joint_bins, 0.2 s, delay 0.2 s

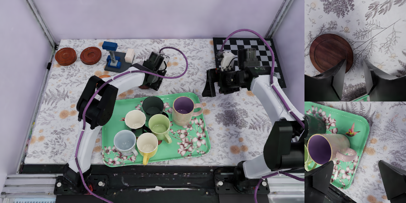R joints 2 85 67 -41 -29 -8, 329 -212 161, 43 51 -75, 40 -85 -35, 89. L joints -34 131 98 -23 -8 -1, 463 28 22, 55 -18 -82, -47 -88 -11, 32. Camera -182 7 948, 51 2 -86, 0 -100 -3

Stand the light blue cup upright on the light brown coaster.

128 128 128 128 128 128 255 128 127 127 130 128 128 91
